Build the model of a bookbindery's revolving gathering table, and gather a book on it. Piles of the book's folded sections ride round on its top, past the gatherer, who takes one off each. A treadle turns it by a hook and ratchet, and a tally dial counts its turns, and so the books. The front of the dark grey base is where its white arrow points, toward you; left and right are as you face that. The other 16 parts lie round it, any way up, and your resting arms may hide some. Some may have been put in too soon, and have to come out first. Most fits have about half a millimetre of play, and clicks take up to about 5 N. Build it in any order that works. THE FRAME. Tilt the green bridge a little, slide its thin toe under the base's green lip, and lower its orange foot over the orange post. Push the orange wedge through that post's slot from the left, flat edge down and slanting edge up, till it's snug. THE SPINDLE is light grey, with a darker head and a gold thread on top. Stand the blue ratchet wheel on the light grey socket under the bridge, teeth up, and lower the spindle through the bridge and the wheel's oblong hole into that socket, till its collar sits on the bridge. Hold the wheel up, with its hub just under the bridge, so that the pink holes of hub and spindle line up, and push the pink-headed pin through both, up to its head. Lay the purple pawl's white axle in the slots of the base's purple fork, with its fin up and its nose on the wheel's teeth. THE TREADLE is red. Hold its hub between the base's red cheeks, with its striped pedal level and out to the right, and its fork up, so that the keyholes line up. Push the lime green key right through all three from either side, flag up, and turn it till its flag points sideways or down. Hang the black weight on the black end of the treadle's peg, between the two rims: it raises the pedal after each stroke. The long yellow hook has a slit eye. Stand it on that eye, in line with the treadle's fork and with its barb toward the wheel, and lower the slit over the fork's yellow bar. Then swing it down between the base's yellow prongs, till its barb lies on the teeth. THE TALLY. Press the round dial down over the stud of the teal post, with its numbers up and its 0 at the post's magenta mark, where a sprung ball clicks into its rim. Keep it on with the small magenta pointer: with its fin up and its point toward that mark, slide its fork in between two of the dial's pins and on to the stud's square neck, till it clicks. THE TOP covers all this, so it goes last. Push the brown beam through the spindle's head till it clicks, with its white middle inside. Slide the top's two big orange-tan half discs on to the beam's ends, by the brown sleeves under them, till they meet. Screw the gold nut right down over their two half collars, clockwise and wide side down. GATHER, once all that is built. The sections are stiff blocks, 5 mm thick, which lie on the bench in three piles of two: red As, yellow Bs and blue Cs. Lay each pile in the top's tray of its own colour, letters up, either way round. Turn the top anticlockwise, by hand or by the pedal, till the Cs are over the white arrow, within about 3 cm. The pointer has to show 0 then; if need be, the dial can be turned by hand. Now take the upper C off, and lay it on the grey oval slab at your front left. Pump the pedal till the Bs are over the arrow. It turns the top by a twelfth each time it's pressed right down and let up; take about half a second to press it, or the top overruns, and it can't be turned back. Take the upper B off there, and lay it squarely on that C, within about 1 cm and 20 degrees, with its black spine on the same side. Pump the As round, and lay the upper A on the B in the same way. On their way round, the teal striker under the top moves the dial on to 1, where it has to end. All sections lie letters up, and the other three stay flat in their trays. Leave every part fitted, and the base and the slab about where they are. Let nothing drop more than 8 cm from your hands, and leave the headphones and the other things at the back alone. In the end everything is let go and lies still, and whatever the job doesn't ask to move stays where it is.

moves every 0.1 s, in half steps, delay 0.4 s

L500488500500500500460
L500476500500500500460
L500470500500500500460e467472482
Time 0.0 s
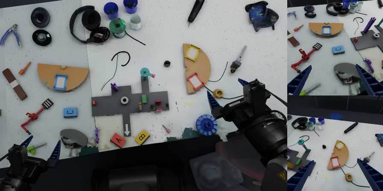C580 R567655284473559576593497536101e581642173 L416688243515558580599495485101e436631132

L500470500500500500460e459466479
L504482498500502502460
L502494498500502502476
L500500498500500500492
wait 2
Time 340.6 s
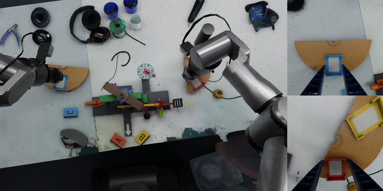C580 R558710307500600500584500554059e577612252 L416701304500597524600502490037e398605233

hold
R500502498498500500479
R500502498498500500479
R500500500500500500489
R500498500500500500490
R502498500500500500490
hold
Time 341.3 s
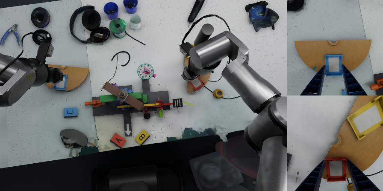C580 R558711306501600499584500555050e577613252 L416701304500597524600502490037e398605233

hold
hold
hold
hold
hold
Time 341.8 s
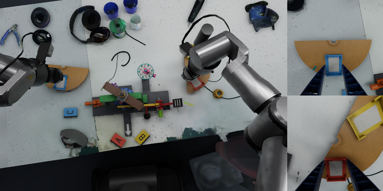C580 R558711306501600499584500555050e577613252 L416701304500597524600502490037e398605233

R500488500
R500476500
R498480502
R496480504
R498474502
R498478506
R498490506
R496496502
R498498502
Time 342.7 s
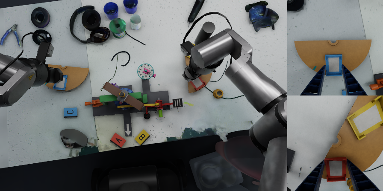C580 R558707306501600499584500554050e579611252 L416701304500597524600502490037e398605233

hold
hold
hold
hold
R494498502e500498500
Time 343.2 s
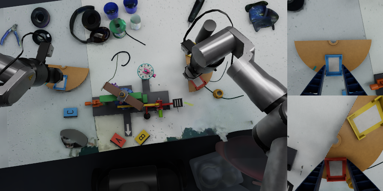C580 R558705306501600499584500555050e580610252 L416701304500597524600502490037e398605233

R484492501500502502490e498496502
R470484500500506502490e498492504
R456476497502510504490e498488506
R446468496502512504490e497484508
R442462494500514504490e495482510
R435456489500516504490e495478512
R431452483500518504490e495476510
R434450475500518502490e497474510
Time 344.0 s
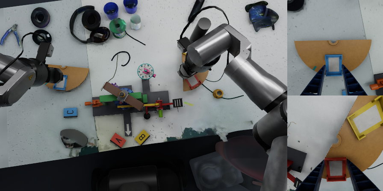C580 R551701306498600500587502549050e580608253 L416701304500597524600502490037e398605233

R436450469500520502490e497472510
R440450466500520500490e495472510
R447452462498518498490e495472510
R451454456498518500490e495472510
R459458455500518498490e497472508
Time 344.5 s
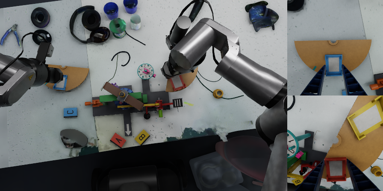C580 R534689301495600500595505531050e579602256 L416701304500597524600502490037e398605233

R469462456500518496490e495472508
R473466456498516496490e496474506
R481472460498514496490e496478506
R487476465500512496490e498482504
R492482469500510496490e500484502
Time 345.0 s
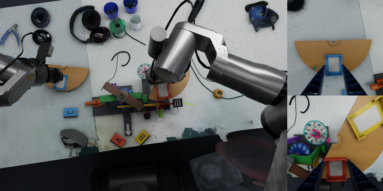C580 R521677290495600500599505511050e577595258 L416701304500597524600502490037e398605233

R496486478500506498490e500488502
R501492488500504498490e500494500
R502498496e500498500
hold
hold
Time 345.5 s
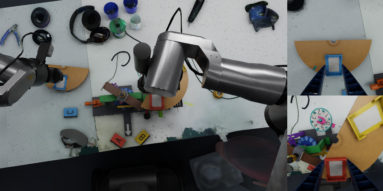C580 R516671281498600499600502499050e576590259 L416701304500597524600502490037e398605233

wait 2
R491506487e492508501
R463520459498498498490e471530506
R431536427e447556508
R413538407e435568505
R418528410500498502490e438564499
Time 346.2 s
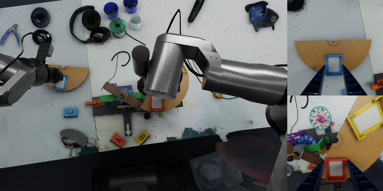C580 R516671280499600499600501497050e575591260 L416701304500597524600502490037e398605233

R442516438e458546497
R474508470e482522497
R495502492
hold
hold
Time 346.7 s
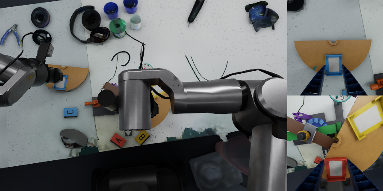C580 R500677264500600500600500497050e565602261 L416701304500597524600502490037e398605233

hold
R498506502
R494508504
R492510503
R494508502
R494506502e492488505
R492504503e489484507
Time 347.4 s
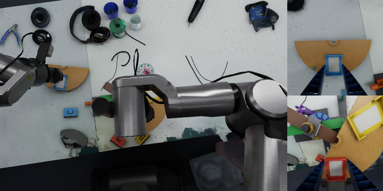C580 R498678262500600500600500498050e562604260 L416701304500597524600502490037e398605233

R491500509
R493500508
R492500503500498500490
R490500503
R490498505
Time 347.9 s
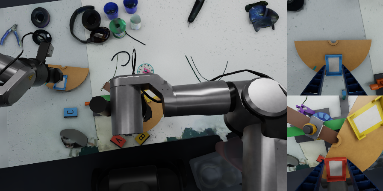C580 R496679262500600499600500497050e560603261 L416701304500597524600502490037e398605233

R492498505
R490500505
R490500505
R490498505
R492498503
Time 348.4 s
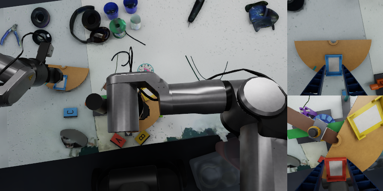C580 R495680264500600499600500498050e558603261 L416701304500597524600502490037e398605233

R496498502
hold
hold
hold
R494498504500498500490
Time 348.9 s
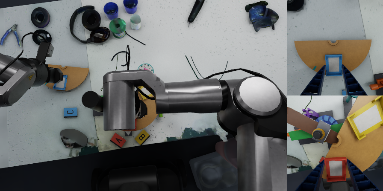C580 R493680264500600499600500498050e556603261 L416701304500597524600502490037e398605233

R492500505
R490500505
R490500505
R490498505
R494498504
R494500504
R492500503
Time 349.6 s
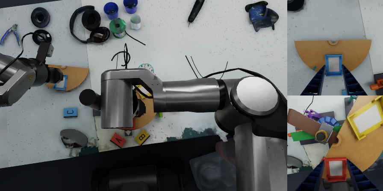C580 R492680265500600499600500499050e555603262 L416701304500597524600502490037e398605233

R490500503
R492500503
R496500502
hold
hold
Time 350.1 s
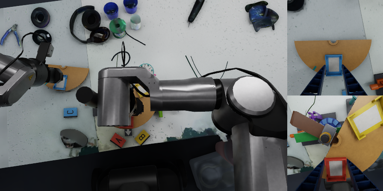C580 R490679266500600499600500499050e553603262 L416701304500597524600502490037e398605233

hold
R494498502
R492498503
R492500505
R492500505
R492500505500498500490
R490500505
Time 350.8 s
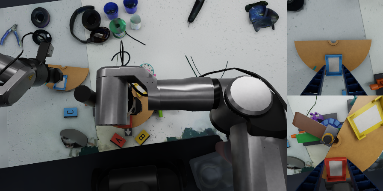C580 R489679267500600499600500499050e552603262 L416701304500597524600502490037e398605233

R487500507500502502490
R489500507
R496500504
hold
hold
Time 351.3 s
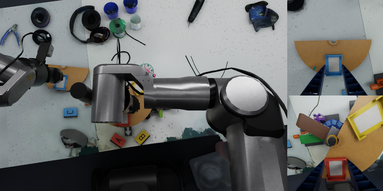C580 R487679268500600499600500499050e550602262 L416701304500597524600502490037e398605233

hold
hold
R500500500500500500514
R500500500500500500508
hold
hold
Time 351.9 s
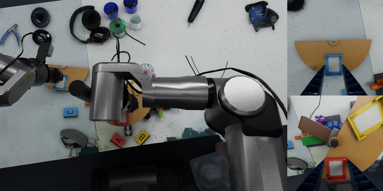C580 R486679269500600499600500499050e549602262 L416701304500597524600502490037e398605233

hold
hold
hold
hold
hold
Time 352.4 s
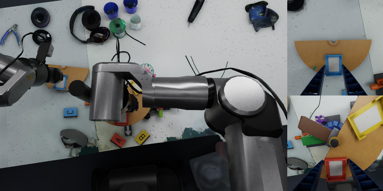C580 R486679269500600499600500499057e549602262 L416701304500597524600502490037e398605233

R500488500
R500476500
R502470502
R502478502
R502478502
R504474502
R504470504e502468506
R504478502e502470506
R504490506
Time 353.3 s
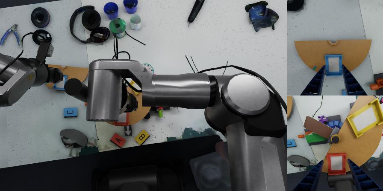C580 R485674268499600499600501499057e549600263 L416701304500597524600502490037e398605233

hold
hold
hold
R519504540498530506500e528510498
R579516628495596516500e591528489
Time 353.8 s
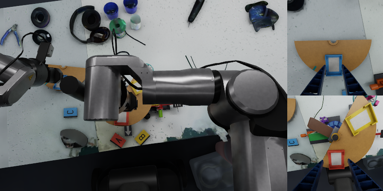C580 R486669269499600499600501499057e551596263 L416701304500597524600502490037e398605233

R662534690495644520500e638540472
R677536653495622512500e621532467
R598522561496556504500e556516480
R519508509498512502500
hold
R498504498
